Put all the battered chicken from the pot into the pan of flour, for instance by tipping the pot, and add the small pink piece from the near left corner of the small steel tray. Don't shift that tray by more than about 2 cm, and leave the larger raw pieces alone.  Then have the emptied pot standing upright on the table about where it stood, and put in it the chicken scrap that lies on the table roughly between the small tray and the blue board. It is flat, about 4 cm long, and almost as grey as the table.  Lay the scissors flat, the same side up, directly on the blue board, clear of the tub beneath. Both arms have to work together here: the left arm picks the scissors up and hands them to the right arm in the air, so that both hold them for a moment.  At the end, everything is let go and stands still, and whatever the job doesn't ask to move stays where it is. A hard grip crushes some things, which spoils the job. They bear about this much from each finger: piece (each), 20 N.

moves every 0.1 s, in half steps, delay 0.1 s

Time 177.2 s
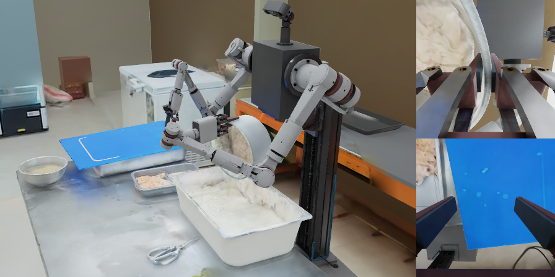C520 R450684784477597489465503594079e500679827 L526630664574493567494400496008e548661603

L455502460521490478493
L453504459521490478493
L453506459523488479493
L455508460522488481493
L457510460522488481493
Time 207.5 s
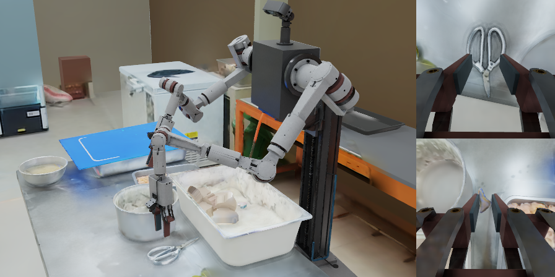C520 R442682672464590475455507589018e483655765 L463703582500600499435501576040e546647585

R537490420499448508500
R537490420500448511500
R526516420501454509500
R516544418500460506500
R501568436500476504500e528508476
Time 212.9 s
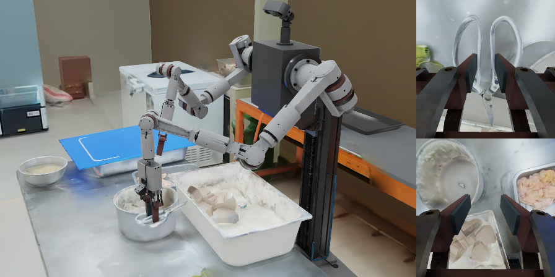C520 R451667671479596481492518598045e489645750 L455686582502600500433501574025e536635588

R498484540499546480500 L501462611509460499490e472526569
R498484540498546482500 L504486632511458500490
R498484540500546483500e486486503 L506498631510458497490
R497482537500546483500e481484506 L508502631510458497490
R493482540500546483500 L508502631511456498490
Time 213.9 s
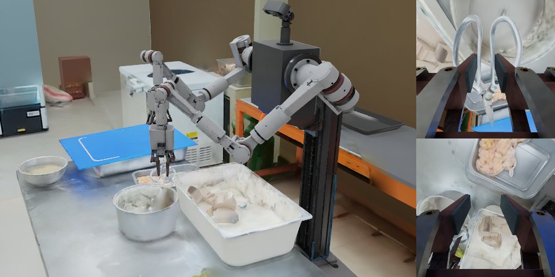C520 R450658693502600490577505564045e485640749 L458677647498598517400498498025e530650629

R504504517497542484500e493506512 L509502625511460498490e513520550
R511528487499524491500e504514508 L507502588507472498490
R515550465501506496500 L507500567504480500490
R518556470 L503500533503490499490e502502490
R513556483 L501500509e495498457
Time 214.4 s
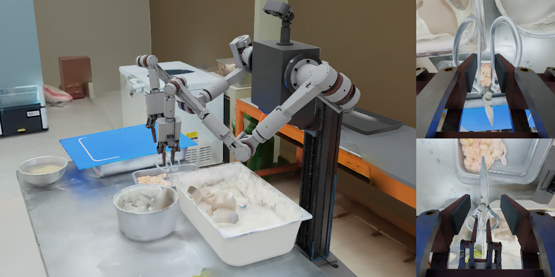C520 R452664692509599489590497543045e486642750 L460678672493597523405501469025e532654643

R508550490 L498500493
R506542496e501524520
R505522498e494514517 Le499498474
R499506502 Le499498474
L500500496
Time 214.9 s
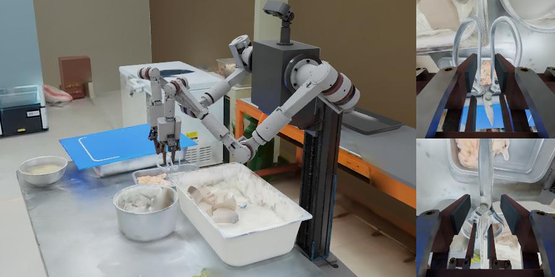C520 R454674689509599489590496544045e489647752 L460678672494597523405501468025e531653637

hold
hold
hold
hold
hold
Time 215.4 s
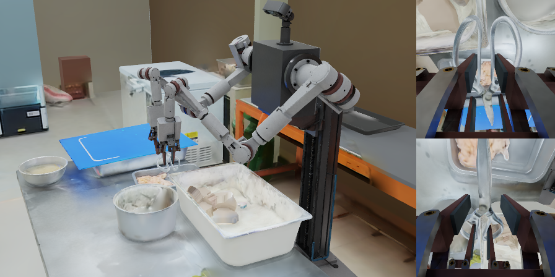C520 R454674689509599489590496543045e489647752 L460678672494597523405501468025e531653636

hold
hold
R500500500500500500462
R498500499500500500462
R498500499500500500475
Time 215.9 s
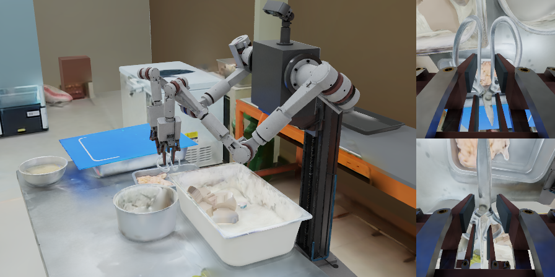C520 R454674689509599489590496543028e489647752 L460678672494597523405501468025e531653636

R500500500500500500484
R500500500500500500484
R498500499499500502484
hold
hold
hold
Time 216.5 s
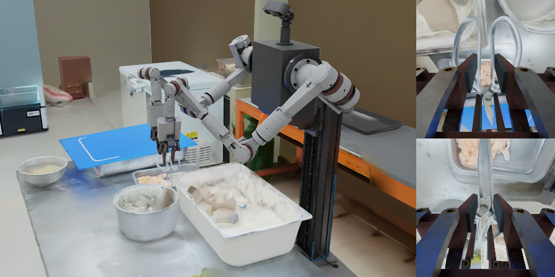C520 R454674689509599489590497543024e489647752 L460678672493597523405501469025e531653636

hold
L500502500500498500518
L500500500500500500518
L502500501500502500514
hold
hold
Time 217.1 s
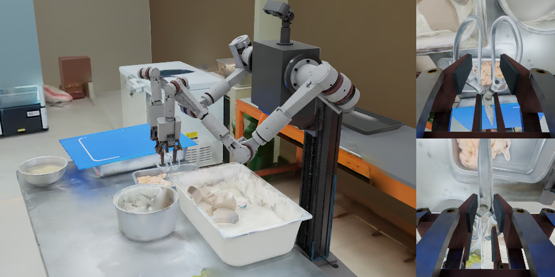C520 R454674689509599489590497544024e489647752 L460678672493597523405501468041e531652635

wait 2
L503472493
L504442484
L512436451496512500500e477462442
L523440417493522502500e480458411
Re485498511 L527452388489530500500
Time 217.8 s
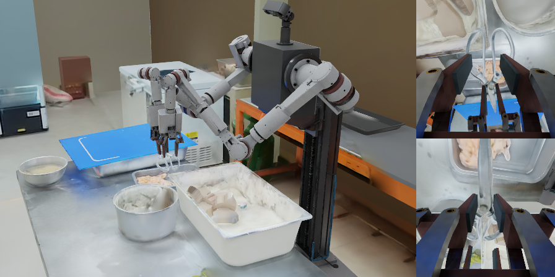C520 R454674689509599489590497543024e489648752 L463667665495598522403501475041e528647629

Re484498515 L531462377487536500500
R489502530498498499490 L525474400490526498500
R480502554 L515482431492516499500
R467502582495498496490 L508490467496508500500
R461504605493494495490 L501498492
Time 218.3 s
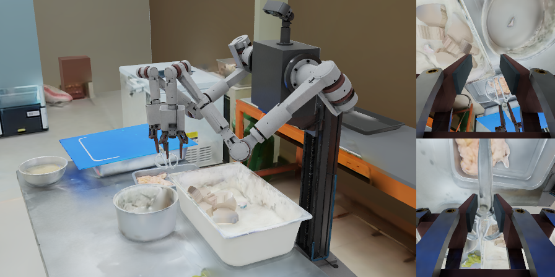C520 R450674697509599487589498545024e485650759 L469659641500599514400501499041e527640612

R453504613493494497490 Le501494485
R452504617495496496490 Le502492484
R454504615495496496490
R454504615493496497490
R453504619493496497490
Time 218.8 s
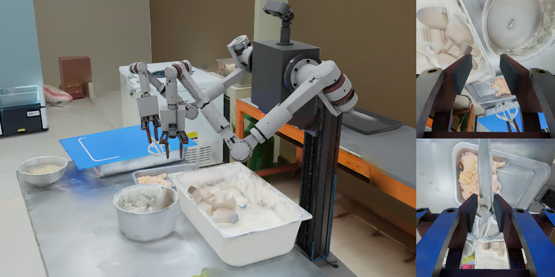C520 R438675727514597481586497550024e477656779 L469659640500599513400500499041e527640609

R456502618493494495490
R456502616495494496490
R456502616495496496490e479496578
R456502616493496495490e482492577
R456502612493496497490 Le500494487
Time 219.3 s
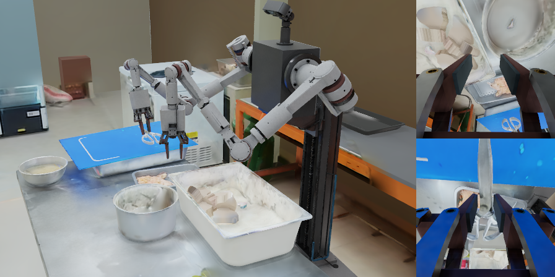C520 R426676758518595476583498555024e471657801 L469659640500599513400501499041e527639609

R458506612494496498490 Le500494487
R459510609495496496490
R462518601497498497490
R467526594497498497490
R470540585
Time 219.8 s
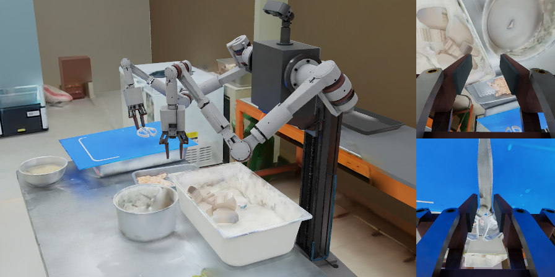C520 R415681787523593473581498559024e468654821 L469659640500599513400501499041e528639608

R474552576
R479554561
R484554549
R493542525
R500532506
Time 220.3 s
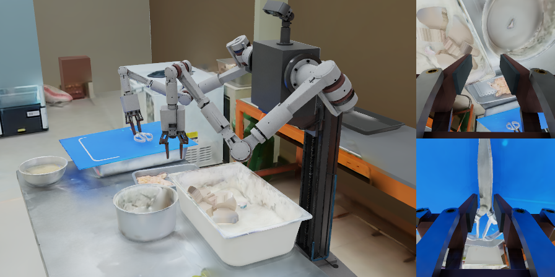C520 R409695804523593472581498559024e469653832 L469659640500599513400501499041e528639607

R500516500
hold
hold
R501496498
R501496498
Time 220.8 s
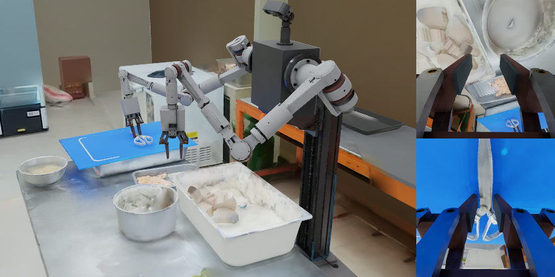C520 R408698804523593472581498559024e470654833 L469659640500599513400501499041e528639607

hold
hold
hold
hold
R500500500498500499516
